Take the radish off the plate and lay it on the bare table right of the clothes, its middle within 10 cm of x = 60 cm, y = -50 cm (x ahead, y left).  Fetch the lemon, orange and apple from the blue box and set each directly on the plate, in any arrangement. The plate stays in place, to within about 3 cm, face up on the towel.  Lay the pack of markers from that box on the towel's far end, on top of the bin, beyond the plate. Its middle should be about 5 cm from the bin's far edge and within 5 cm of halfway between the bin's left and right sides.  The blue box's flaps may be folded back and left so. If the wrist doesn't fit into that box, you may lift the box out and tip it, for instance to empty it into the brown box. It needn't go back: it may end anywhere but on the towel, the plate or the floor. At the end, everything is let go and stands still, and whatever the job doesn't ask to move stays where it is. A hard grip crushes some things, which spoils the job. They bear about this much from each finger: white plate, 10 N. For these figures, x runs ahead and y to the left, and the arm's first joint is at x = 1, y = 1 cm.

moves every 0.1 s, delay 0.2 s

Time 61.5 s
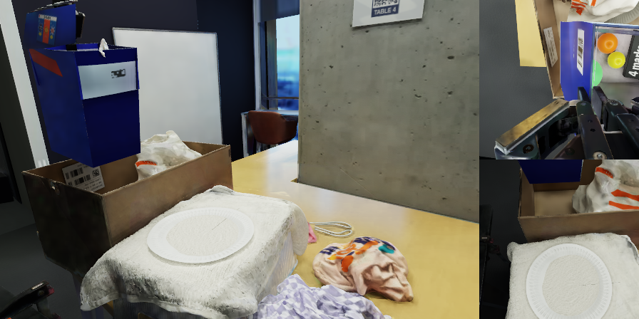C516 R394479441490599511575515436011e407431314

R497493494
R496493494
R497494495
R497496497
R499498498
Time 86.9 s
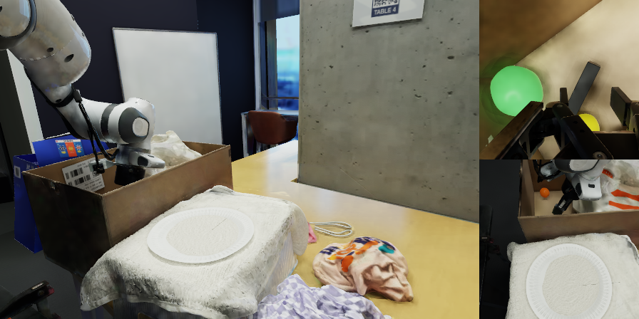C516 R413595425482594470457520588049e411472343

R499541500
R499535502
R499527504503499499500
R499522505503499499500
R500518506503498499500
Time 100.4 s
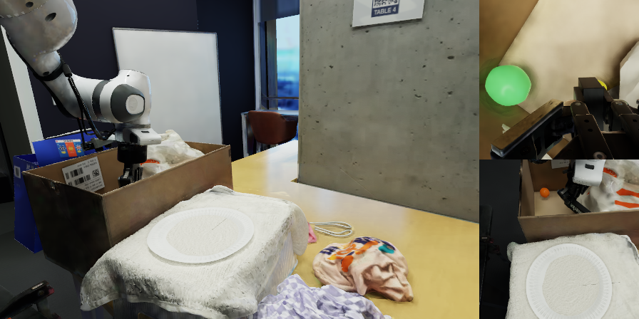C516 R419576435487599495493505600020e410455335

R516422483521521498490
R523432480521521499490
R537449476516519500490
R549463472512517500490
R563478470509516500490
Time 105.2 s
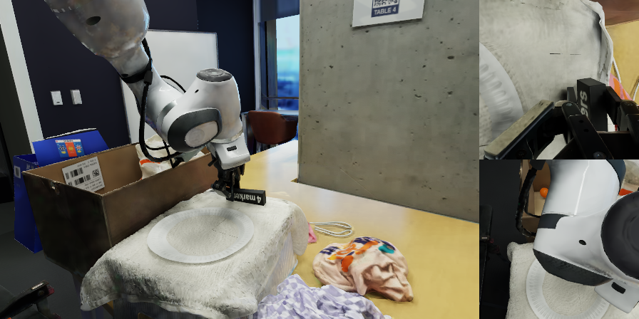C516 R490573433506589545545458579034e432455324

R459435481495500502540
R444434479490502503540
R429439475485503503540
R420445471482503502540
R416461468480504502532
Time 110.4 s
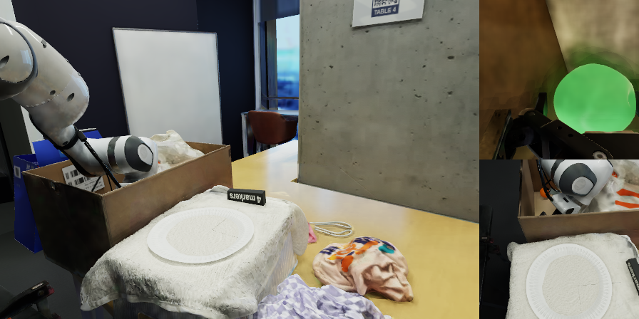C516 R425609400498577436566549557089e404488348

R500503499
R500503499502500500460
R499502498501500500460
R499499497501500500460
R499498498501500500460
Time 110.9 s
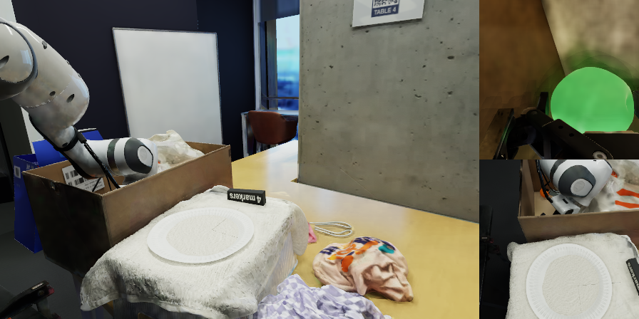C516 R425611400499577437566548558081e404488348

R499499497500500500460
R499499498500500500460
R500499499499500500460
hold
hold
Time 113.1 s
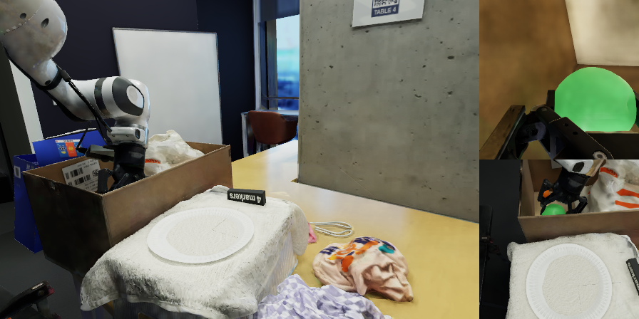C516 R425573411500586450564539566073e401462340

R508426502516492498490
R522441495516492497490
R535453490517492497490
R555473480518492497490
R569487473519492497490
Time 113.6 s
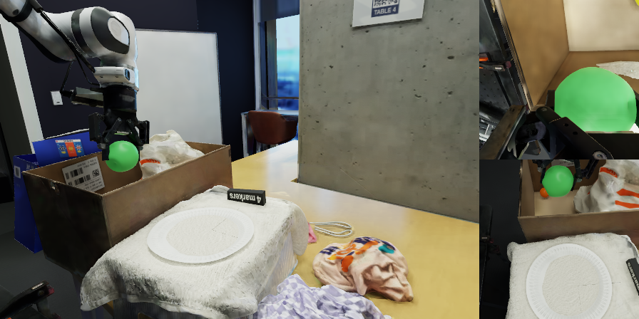C516 R426544415502594465561527575073e400442328

R576503467519492497490
R576514465519492497490
R568525468513493498490
R560532473508494498490
R552542481505496499490
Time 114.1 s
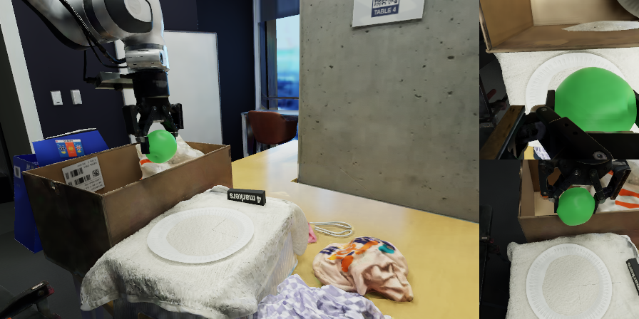C516 R454538407506599488556506582073e405430313

R549549488504496499490
R543555494503497499490
R539559498503497499490
R528554502502497499490
R519546506502497499490
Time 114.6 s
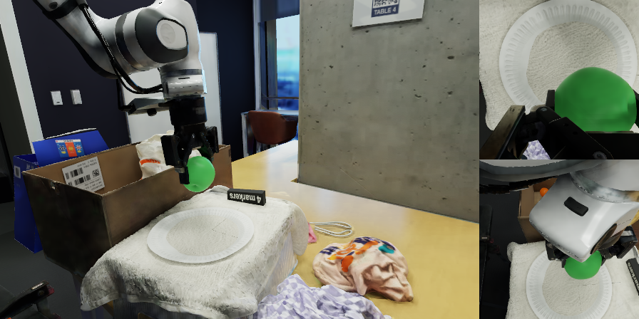C516 R474552397507599492555503584073e412432313

R511538510503497499490
R507533512503497499490
R506528512503498499490
R506525512503498499490
R506519512503498499490
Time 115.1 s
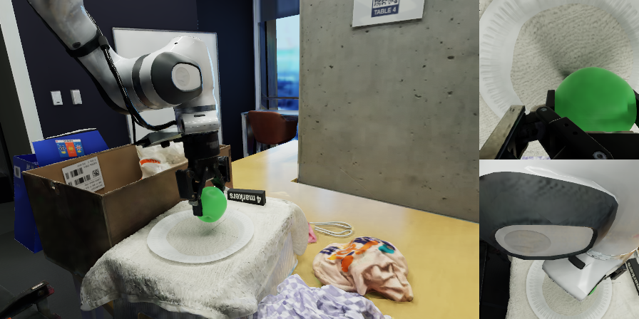C516 R479568396507599492554503584073e417438319

R506514511503498499490
R505509511503498499490
R505506511503498499490
R505505510503498499516
R505504510503498499516
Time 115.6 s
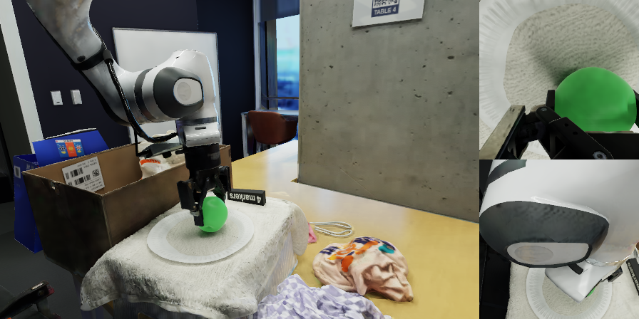C516 R479573396507599492554503584073e418441321

R505505510502497499516
R505505510502497499510
R504505508
R502504506
R501503503
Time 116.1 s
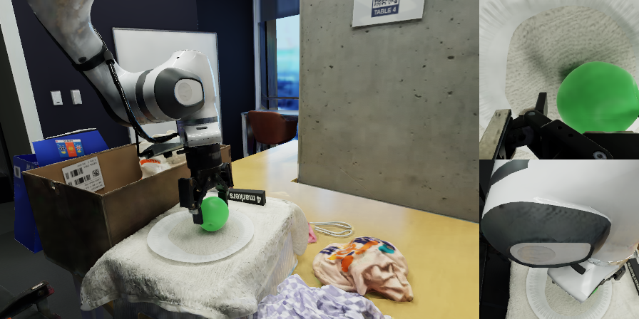C516 R480574397508599493553501585088e418441321

hold
hold
hold
hold
hold
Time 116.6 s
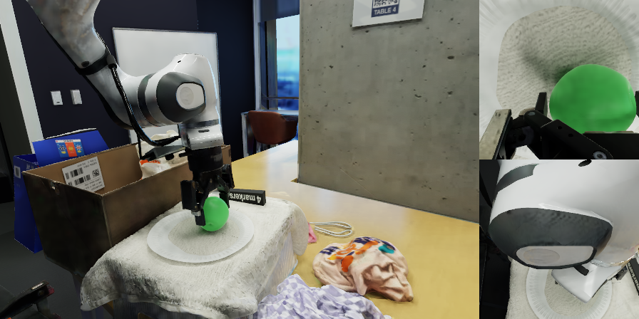C516 R481575399508599494552501585088e418442322

R499499499
R499499499
R499499499
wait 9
R498492499
R498486499
R497470500
R496455500
R499447505
R503443511499500501500
R516459527500500502500
R527476542501501504500
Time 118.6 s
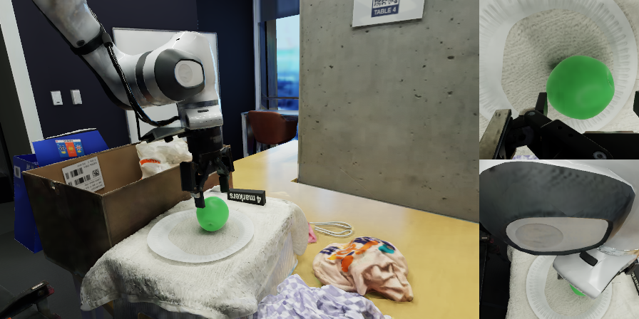C516 R481563401508600496552499585088e417439319

R536497554500501504466
R543512561499500503466
R544527564498500502469
R542534564498500501479
R532539551499500501490
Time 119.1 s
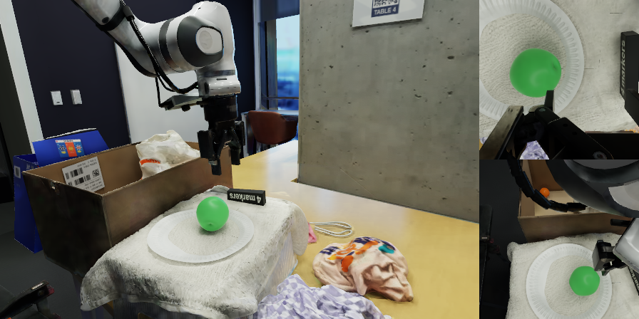C516 R490551415505600498553499585070e421445323

R525538541
R515534527
R508534515
R503530509
R502526506
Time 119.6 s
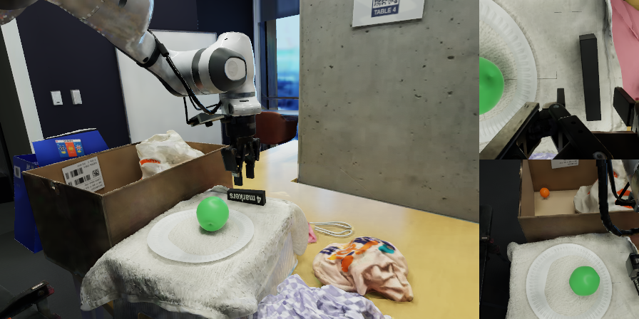C516 R499564428504600498554500584054e429468333

R501520506
R502515506
R502511506
R502508506
R500506503
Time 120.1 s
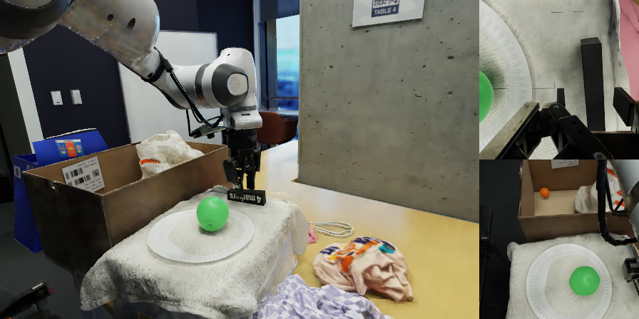C516 R499571428503600497554501584054e430474334

R498505499
R495505494
R491504487
R487502482
R484499479
R484497480
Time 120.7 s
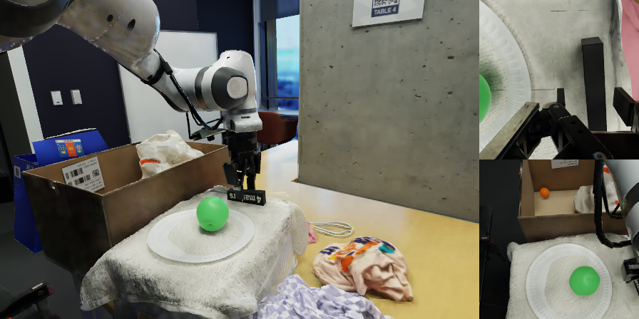C516 R499572428503600498554500584054e430472334

R484496481
R486497484
R488499487
R491500490
R493501493
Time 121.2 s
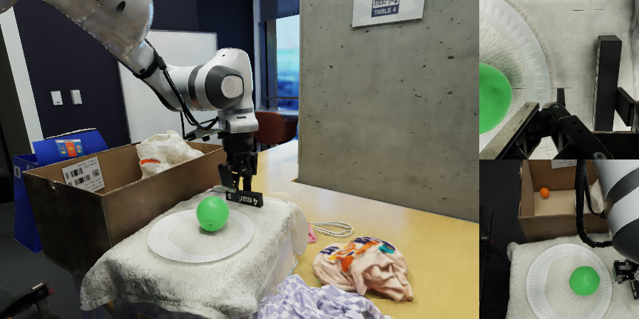C516 R496571423503600498554500584054e429465332

R494501495
R495502496
R496501497
R498500497
R501499497
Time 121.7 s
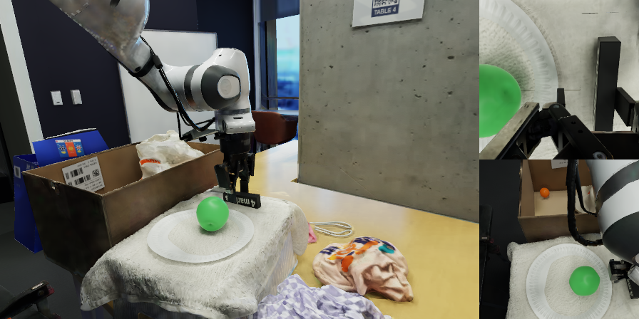C516 R494572422503600498554500584054e428462331

R503499498
R503500499
R502500500
hold
hold
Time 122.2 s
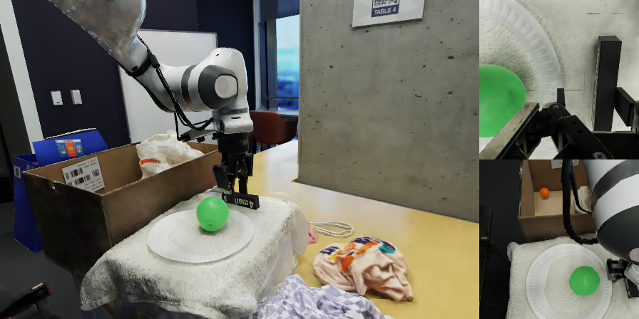C516 R493571421503600498553500584054e427461331

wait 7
R500501499499499499484
R499501497499499499484
R498501495499499499487
R496501493
R496500493
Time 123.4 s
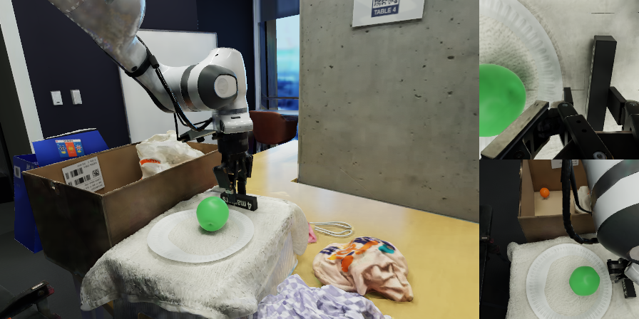C516 R493571421504600497553500585039e427461331

R496499493
R497498494
R497497494
R497498495
R498498496
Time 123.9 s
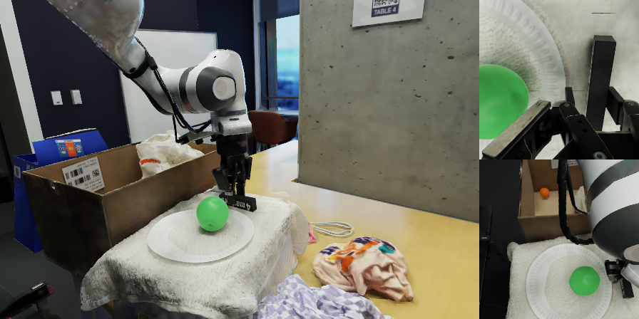C516 R493572420504600497553500585038e426460331

R499499498
R501501501
R503504504
R504507507
R505509509
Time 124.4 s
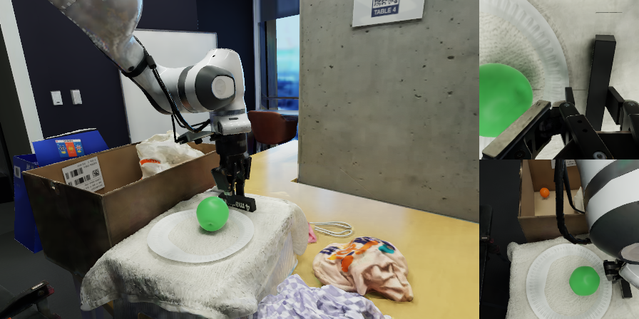C516 R493572419505600497553500585038e426459331

R506510510
R507510511
R507510512
R507509511
R506508510
R507505511
R508503513
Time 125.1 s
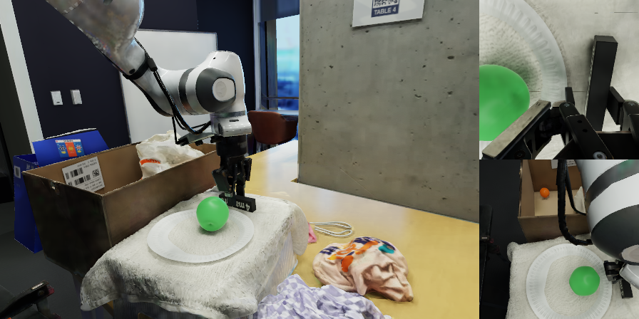C516 R493573420505600497552500585038e426461331

R511500517
R512499519
R513498520
R514498520
R514498520
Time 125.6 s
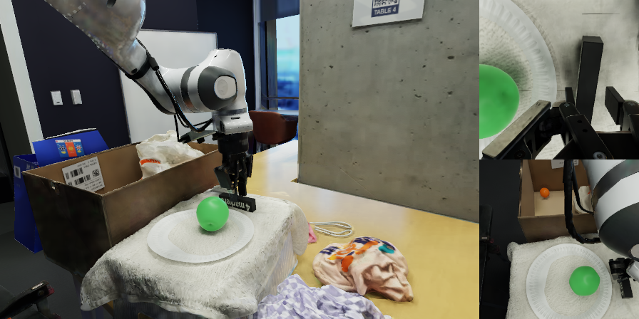C516 R494571423506600498552499585038e427463332

R513499519
R512501517
R512502514
R510504511
R509505509
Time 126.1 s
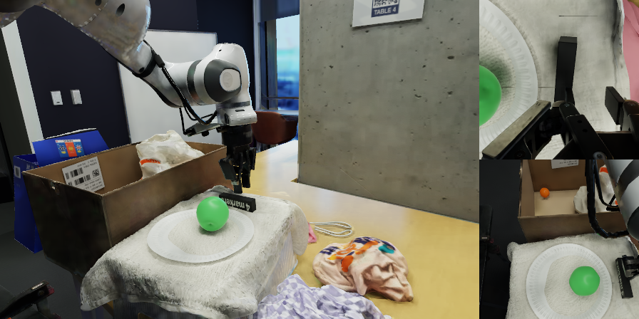C516 R497568428506600497551499586038e428468334

R507505506
R505505505
R504505503
R504505502
R504505502
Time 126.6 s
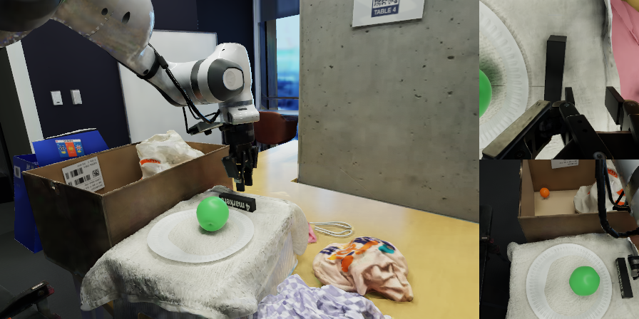C516 R498568430506600497551499586038e429472335

R504505502
R504503505
R504497509
R502494510
R501493509
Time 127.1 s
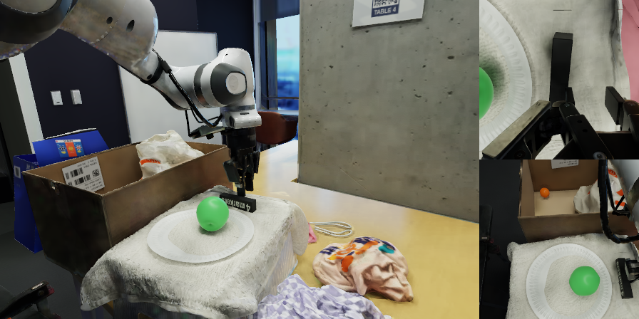C516 R499571428505600495552502585038e430475335

R501494507
R500494505
R499495502
R499496501
R498497499
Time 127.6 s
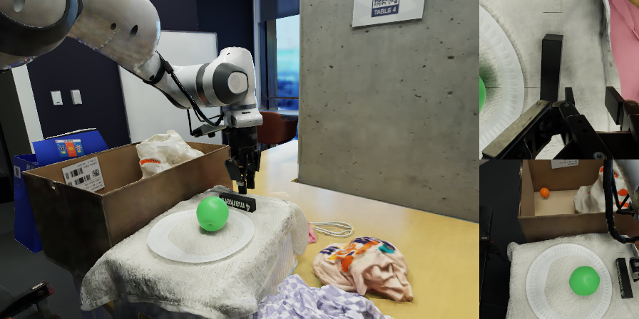C516 R500570431505600496553501585038e431478335

R499498499
R499498498
R499498498
R499498498
R498498498
R498498498
R499499498
R499499498
R498500498
R498500498
R499501498
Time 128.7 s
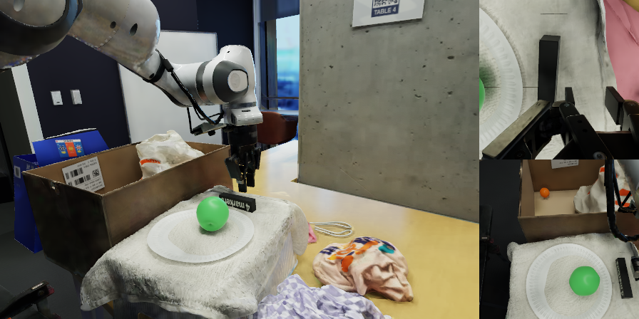C516 R500569431505600497553500585038e431477335

hold
hold
hold
hold
hold
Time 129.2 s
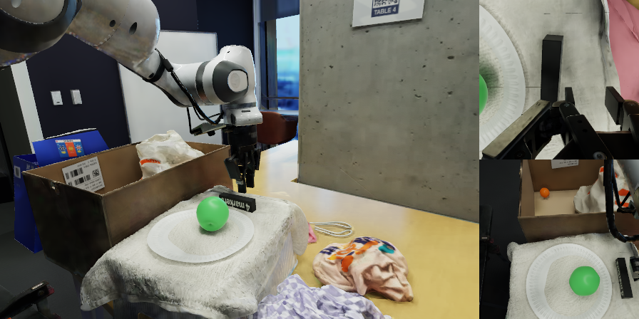C516 R500569430504600497553501585038e430476335

R497495497
R495491493
R489489485505504499516
R485488479511509499516
R485498478510510499513
R484507476507508500500
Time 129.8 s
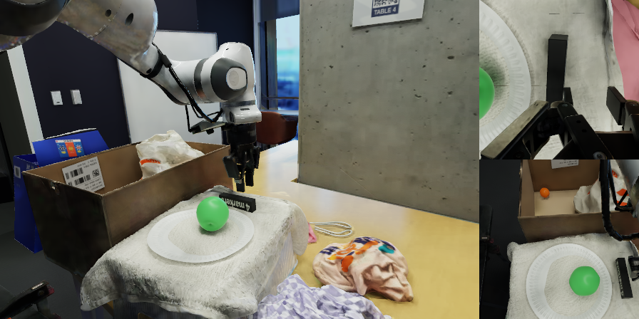C516 R499568429504600499554499584046e430472334

R487516482504505500500
R492521491503503499500
R496520499502502499500
R500517503502501498500
R502512506502501498500
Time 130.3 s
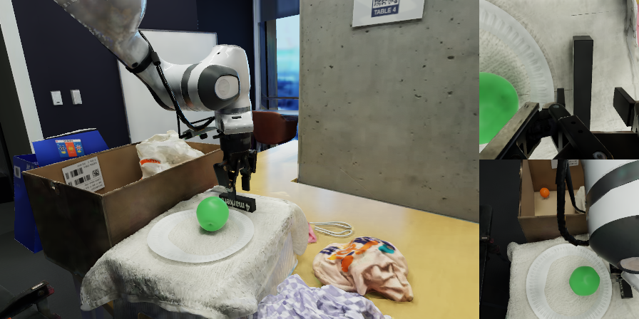C516 R495571422503600505560494580054e427459330

R504509508502501498500
R505507509502501498500
R506506510503501497500
R506505510503501497500
R506505510503501498500
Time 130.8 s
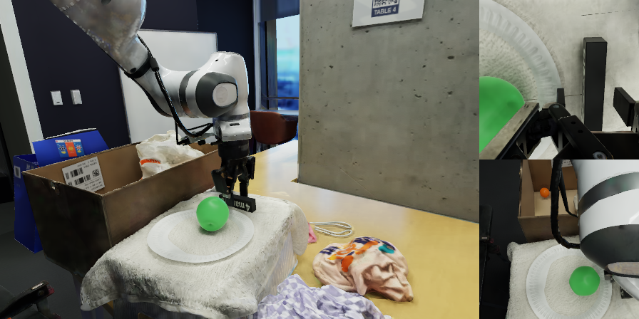C516 R493573421503600504560495580054e427459330

R505505509502501498500
R504505508
R504504507
R503503506
R503501505
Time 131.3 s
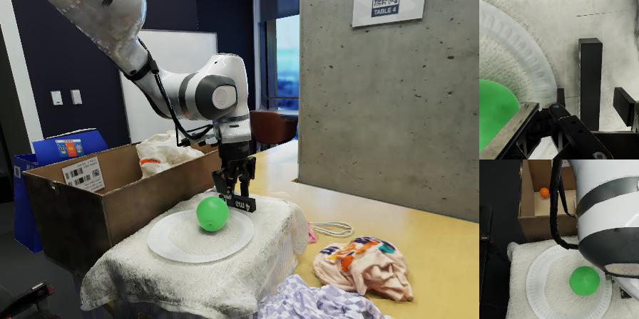C516 R494574422504600506561493579054e427459330

R503499504
R503499502
R502499500
hold
R501500498
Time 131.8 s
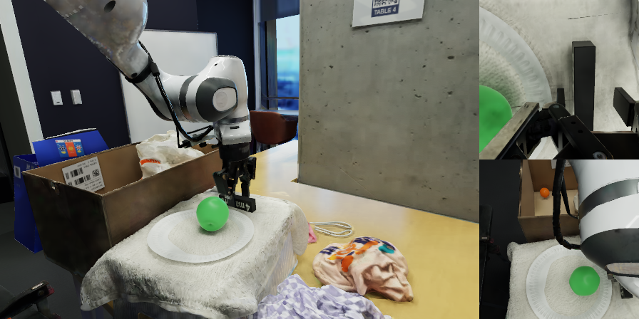C516 R495575424505600507561492579054e427461331

R500500498
R500500497
R500500497
R500499497
R500499497
R500499498
R500499498
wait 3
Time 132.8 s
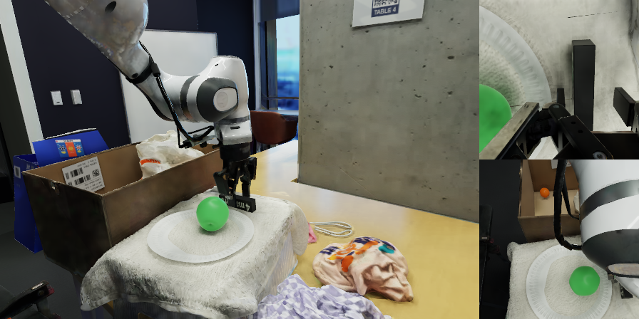C516 R495575423505600506561492579054e427461331

R501499502
R502500503
R505499507
R508499510
R510499512
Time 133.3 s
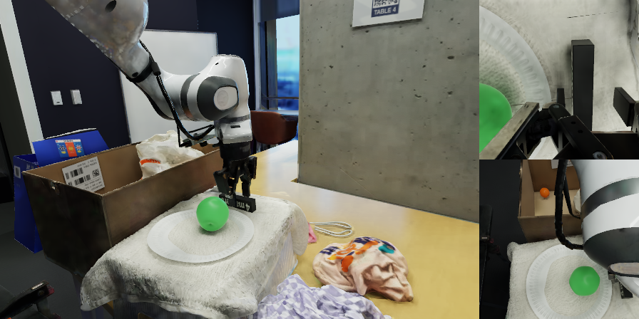C516 R495574424505600506561492579054e427461331

R511500513
R512500514
R513500514
R513500514
R513500514
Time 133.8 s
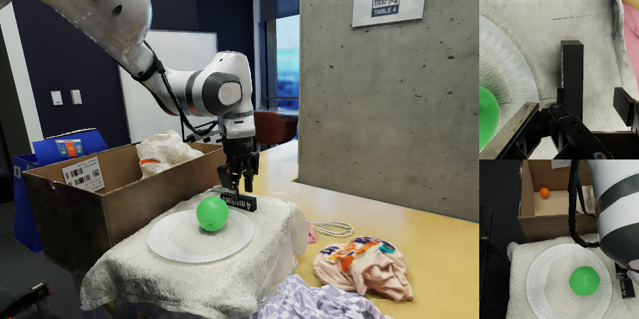C516 R497573427504600506560493579054e428465332

R512501512
R511501511
R509502509
R508502507
R506503505
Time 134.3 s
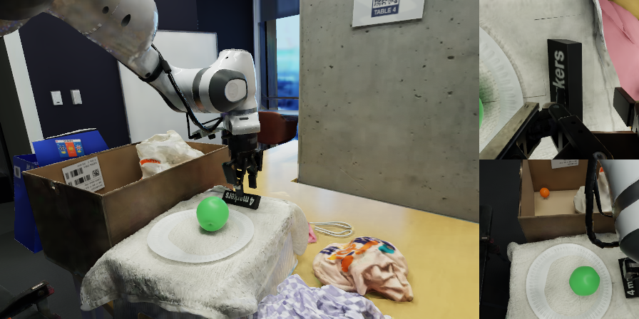C516 R500571431504600506560493579054e430470333

R505503503
R504503502
R504502501
R504502501
R503502501
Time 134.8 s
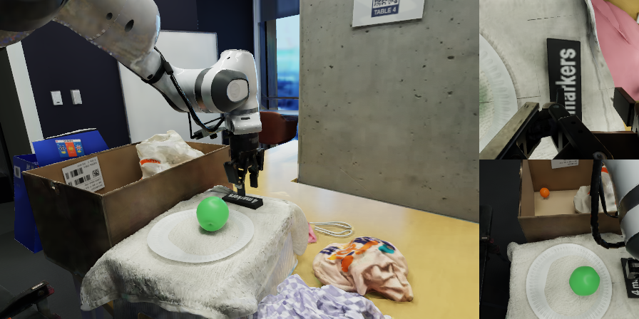C516 R501572432505600506560493579054e430472334

R502502501
hold
hold
hold
hold
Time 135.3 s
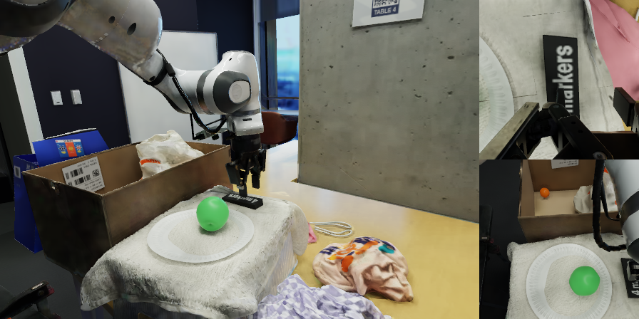C516 R502572432505600506561492579054e431473334

hold
hold
hold
hold
hold
hold
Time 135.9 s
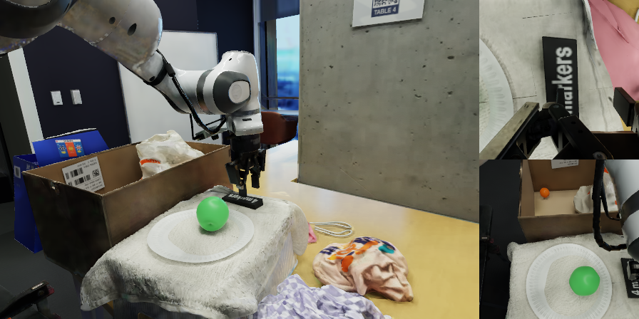C516 R502572432505600506561492579054e431473334

hold
R497490498
R495480497
R483462495
R471446493
R451436491
R435433489
R422439488
R417447487
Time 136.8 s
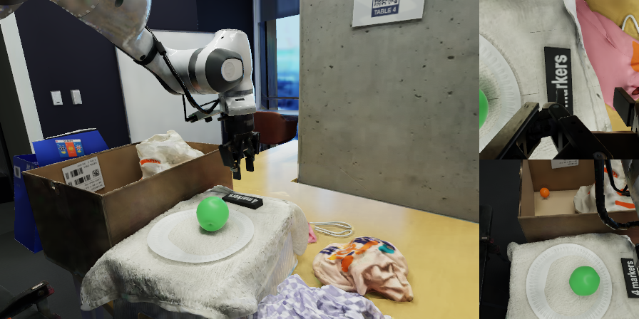C516 R496558435505600508561490579054e427464332

R414462488497487500500
R414474489497474499500
R414488492497465499500
R415497495497460499500
R420510497497458498500
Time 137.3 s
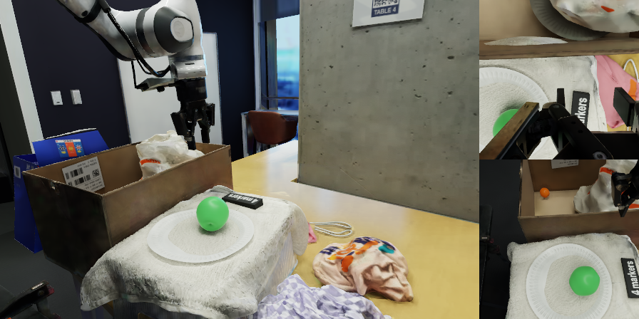C516 R466540438505600507548492587054e414447328

R425519498498457498500
R436541496499458498500
R446558495500459498500
R461569492500460498500
R472574492500461498500
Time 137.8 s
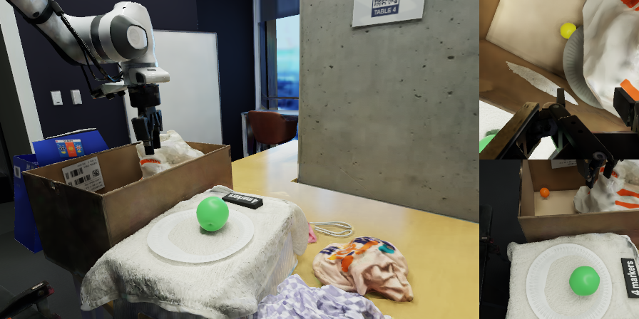C516 R435546440502600504499496600054e407443327

R481574492501462499500
R485573492501463499500
R487567493501465499500
R489563493501467499500
R490553495501471500500
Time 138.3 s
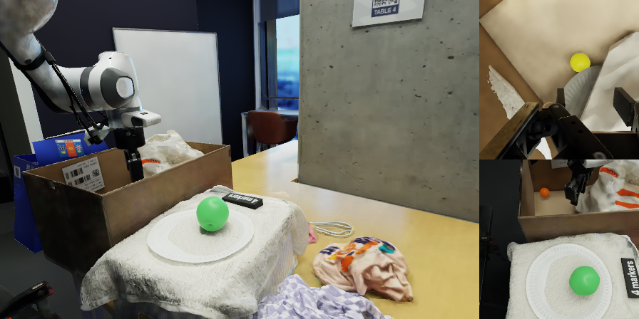C516 R424572438502600502453499588054e407450332

R492544496502475500500
R495531498502482500500
R497521499503487500500
R499511501503491500500
R500506501503494500500
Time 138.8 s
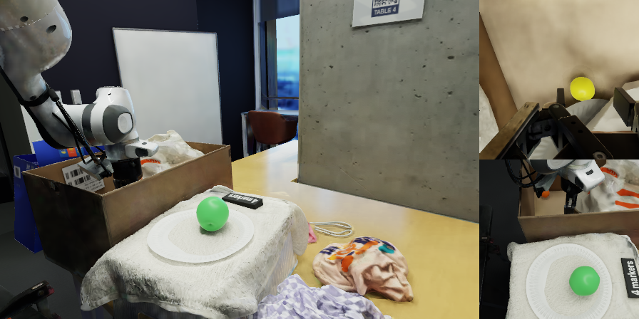C516 R420590435502600501429501570054e409458337

R501503501502496500500
R501503501502497500500
R501503501502497501500
R501503501502497501500
R501503501502498501500
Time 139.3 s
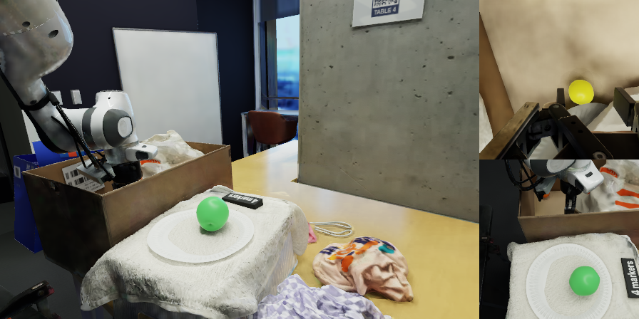C516 R420592435502600501426501567054e409459338

R500503499
R499502498
R498501498
R498499498
R498499498
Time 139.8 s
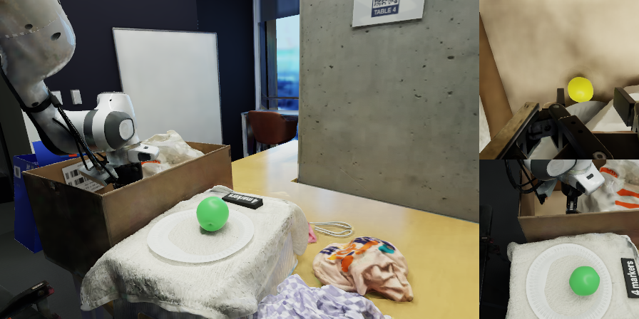C516 R421593436502600503424499565054e410459338

R499498498
R499498498
R499498499
R500497499
R501504500
R502510501499499501500
R503523502498498502500
